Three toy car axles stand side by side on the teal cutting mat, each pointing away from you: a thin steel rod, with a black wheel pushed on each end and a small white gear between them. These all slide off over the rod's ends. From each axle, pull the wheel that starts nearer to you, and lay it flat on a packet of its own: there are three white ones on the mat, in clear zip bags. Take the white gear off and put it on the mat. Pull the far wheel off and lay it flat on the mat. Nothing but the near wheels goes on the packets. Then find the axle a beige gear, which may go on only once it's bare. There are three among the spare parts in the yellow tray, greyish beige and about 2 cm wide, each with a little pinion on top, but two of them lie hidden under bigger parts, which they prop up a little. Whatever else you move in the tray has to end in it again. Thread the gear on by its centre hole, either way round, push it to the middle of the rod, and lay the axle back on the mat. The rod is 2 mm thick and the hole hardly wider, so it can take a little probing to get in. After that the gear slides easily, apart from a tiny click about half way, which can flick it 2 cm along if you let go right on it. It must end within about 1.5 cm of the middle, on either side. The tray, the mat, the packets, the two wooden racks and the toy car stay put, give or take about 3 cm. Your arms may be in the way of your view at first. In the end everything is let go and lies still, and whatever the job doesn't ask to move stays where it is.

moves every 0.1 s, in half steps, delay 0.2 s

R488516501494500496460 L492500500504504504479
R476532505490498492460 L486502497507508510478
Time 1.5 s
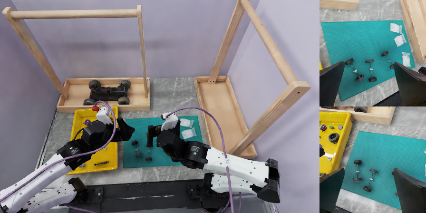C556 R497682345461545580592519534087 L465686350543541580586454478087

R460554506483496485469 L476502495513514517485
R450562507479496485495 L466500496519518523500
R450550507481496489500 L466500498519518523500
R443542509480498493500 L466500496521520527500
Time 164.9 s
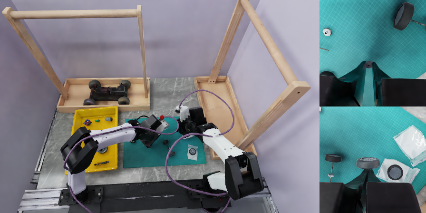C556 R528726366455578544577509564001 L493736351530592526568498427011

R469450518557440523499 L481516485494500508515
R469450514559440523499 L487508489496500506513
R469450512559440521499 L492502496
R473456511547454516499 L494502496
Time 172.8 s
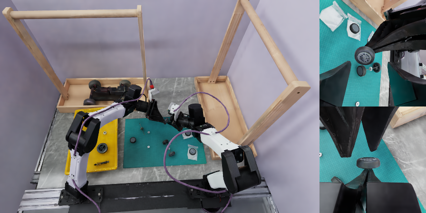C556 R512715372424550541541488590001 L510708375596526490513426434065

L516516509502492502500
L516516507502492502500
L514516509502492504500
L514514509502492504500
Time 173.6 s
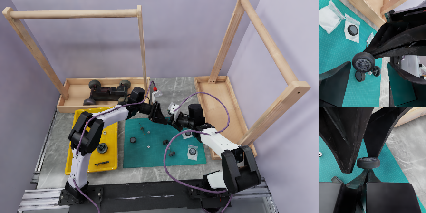C556 R512715372424550541541488590001 L514710373596525490513426434065

L501508512504492504500
L501508512502492504500
L499506510502494502500
L500504506
L500504504500498500460
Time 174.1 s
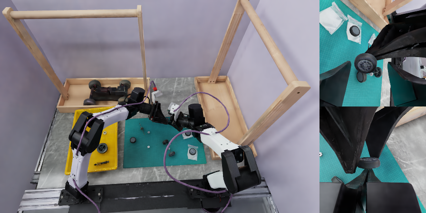C556 R512715372424550541541488590001 L514711374596526492515427434065

L500502502500500500460
L500500500500500500469
L500498496500502500485
L500498496500502500485
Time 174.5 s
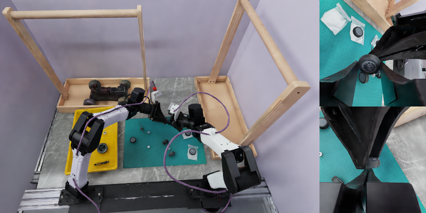C556 R512715372424551541541488590001 L514712376596527494517427434038

L500498496500502500485
L500498496
L500498498
L500496498
L500498498
L500498498
L500496498
L500498498
hold
L500496498
L500496498
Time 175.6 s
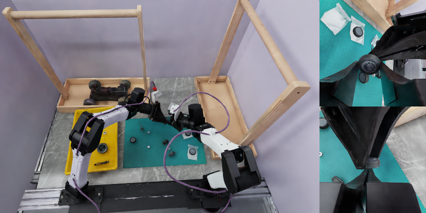C556 R512715372424551541541488590001 L514712375596527494517427434038

L500496498
hold
L500496500
L500496500
hold
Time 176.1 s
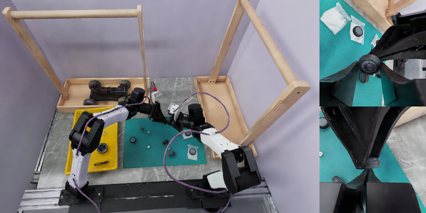C556 R512715371424551541541489590001 L514712375596528494517427434038

hold
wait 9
R500500502500500500520
R500500502500500500519
R500500500500500500516
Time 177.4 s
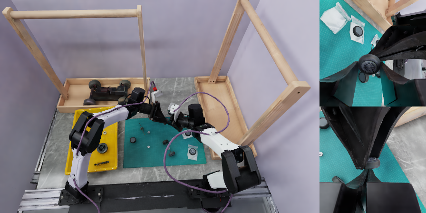C556 R512715372424551541541488590003 L514712375596528494517427434038

R500504496 L502500504
R502506496 L502500506
R502506496 L500500506
R502506496 L500500506
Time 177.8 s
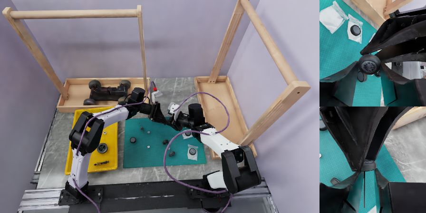C556 R511714372424549542541487590019 L514711374596527492515426434038

R504508492498498502500 L500500506
R508510492500498506500 L502500506
R515514489501498512500 L500500506
R517514487507496520500 L500500506
R517508487511492525500 L500500504
R513498489515490529500
R506490492517490529500
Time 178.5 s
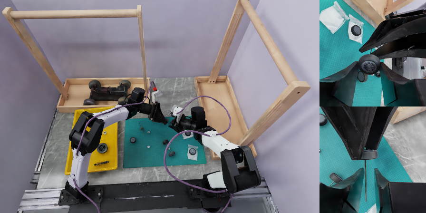C556 R516719370423547543543489590019 L514711375596527493516426434038

R502490492515490527500
R501494490511490525500
R503494490511490523500
R503496490509490520500
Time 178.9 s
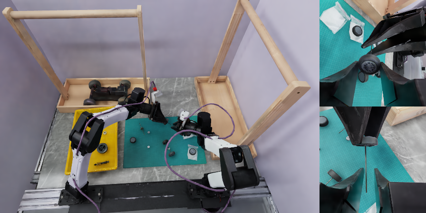C556 R518720370418535545543488589019 L514712375596528494517427434038

R505498488509490520500
R501496490507490516500
R497494490505492512500
R492490492504492508500
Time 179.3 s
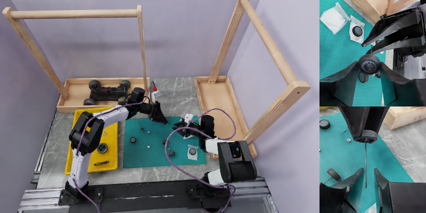C556 R520720369415527545543488589019 L514711375596527494517427434038

R494494492502494506500
R495502490498496504500
R497506490496496504500
R496508492494498504500
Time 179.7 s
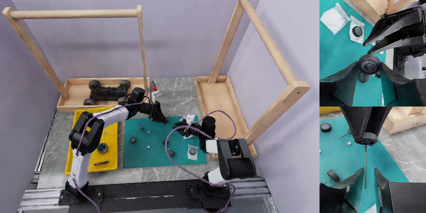C556 R520718369413523544542486590019 L514711375596527494516427434038

R498506496
hold
hold
hold
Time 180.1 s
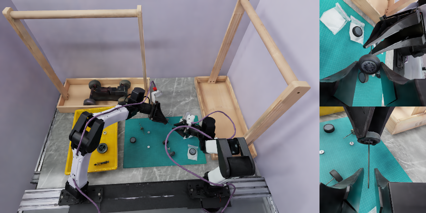C556 R519719368412522543541489591019 L514711375596527494516427434038

R502502498
R504500498
R504500496
R506498496
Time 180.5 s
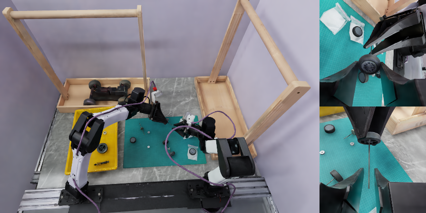C556 R519719368412522542541489591019 L514711375596527494516427434038

R504498496
R502496498
R502494498
R502494498
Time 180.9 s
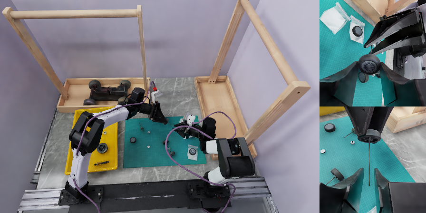C556 R520720368412523543541490590019 L514712375596527494517427434038

R502494500
R500496500
R500500500502498498480
R500500500500500498480
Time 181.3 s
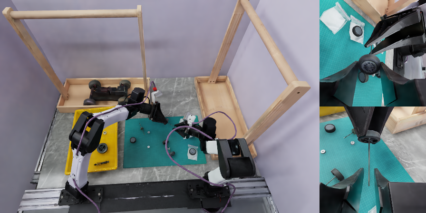C556 R520719367412522543541489590019 L514711375596527494517427434038

R500500500502500498489
hold
hold
hold
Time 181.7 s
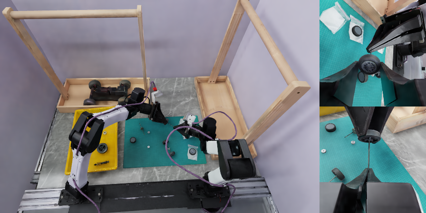C556 R520719367412523542541489591001 L514711375596527494516427434038

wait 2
R506502500
R510506499
R518510495
R520514491
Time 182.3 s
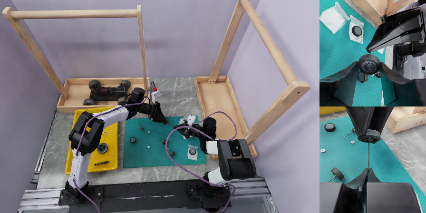C556 R521719367413523543541488590001 L514711375596527494516427434038

R523516489
R514512493
R510512493
R509514488
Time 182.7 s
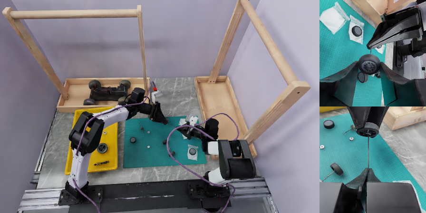C556 R524720367413523544542488590001 L514711375596527494516427434038

R513516487
R513518487
R509516488496496502500
R503516488496494502500
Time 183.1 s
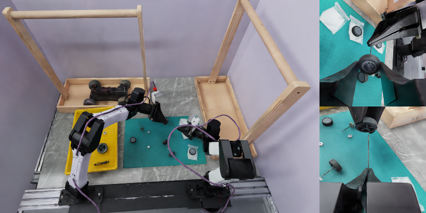C556 R526721367413522545543487589001 L514711375596527494516427434038

R499514490494496502500
R499514490494496502500
R498512492494496502500
R498512492494496502500
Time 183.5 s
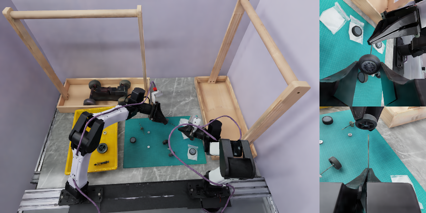C556 R527721366413522544542486590001 L514711375596527494516427434038

R498512492494498502500
R498508494
R498504496
hold
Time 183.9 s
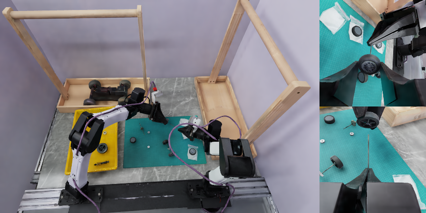C556 R527723365412522543541488590001 L514711375596527494516427434038

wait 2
L484494503
L468486506500498504490
L444490493501494516490
L421494482503488528490
L416510466506482540490
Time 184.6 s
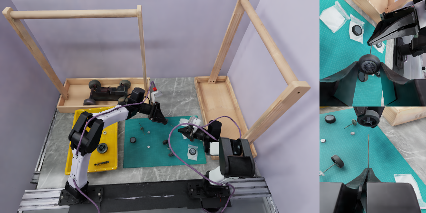C556 R527723365412522543541488591001 L513711375596528494517427434038

L420534456505478550490
L426560452501476556490
L428574452499476558490
L429578448499476560490
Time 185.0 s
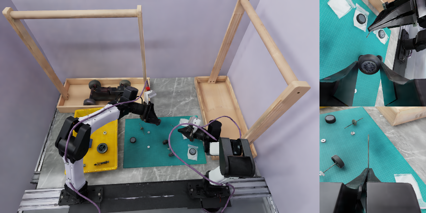C556 R527723365412522542541489591001 L501707370590544503534435432038

L427572446501476560490
L424564450503474560490
L424560452505474560490
L422562454505474560490
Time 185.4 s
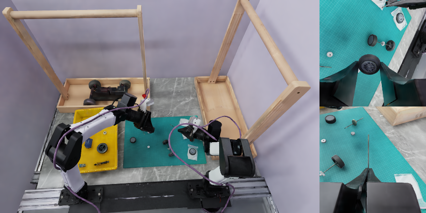C556 R527723365412522542541489591001 L493715361576564511555446436038

L418564452503472560490
L416564452501472560490
L414562452501470560490
L416558454503468560490
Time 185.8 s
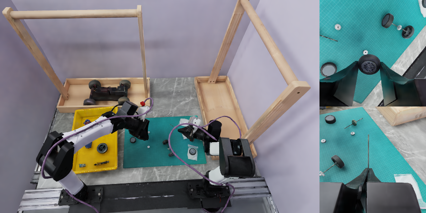C556 R527723365412522543541489590001 L485720353557580520571464439038

L414558454503468560490
L430546468502474546490
L437550477502476540490
L443552483502478534490
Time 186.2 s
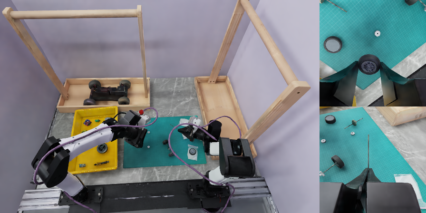C556 R527723365412522543541489590001 L477726345536590525582483445038

L453546486503480528490
L461546488501484524490
L468544494501488518490
L472542497501488516490
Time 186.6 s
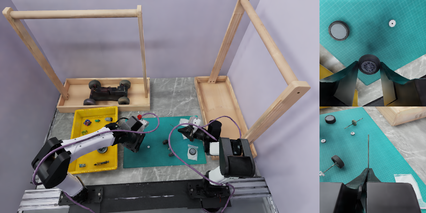C556 R527723365412522543541489590001 L473730343526592528586491450038

L478544499501490514490
L484540503501492512490
L486540505501492510490
L484544503501492510490
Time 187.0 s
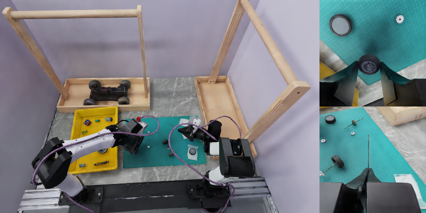C556 R527723365412522543541489590001 L471733342523593528587494451037

L484544503501492510490
L486544503501492510490
L486540503501494510490
L486536503501494510490
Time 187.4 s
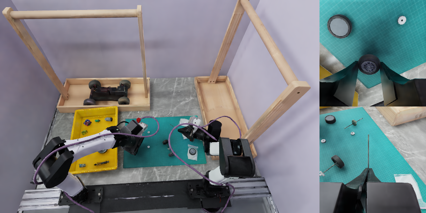C556 R527723365412522543541489590001 L471736342522593529587494452037

L486532503499494510490
L486528503499494510490
L484528501499494512490
L484526501499494510490
